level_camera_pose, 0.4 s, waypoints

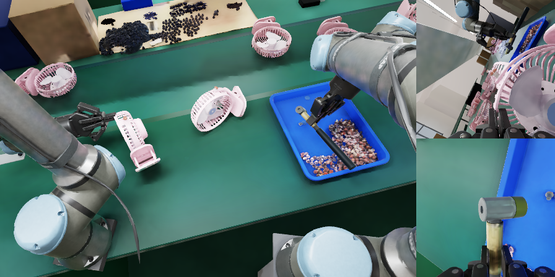R 278 651 459, -44 87 -22, 77 50 41, 16. L -336 618 479, 97 -1 24, 12 89 -45, 6. Camera 776, -5 85 53, 100 6 0
R569663365456587478577550541016 L416654370597499524512589455006

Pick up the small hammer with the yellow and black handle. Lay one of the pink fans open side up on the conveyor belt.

R538664353433566465555575537000 L416655370597498524513588454000
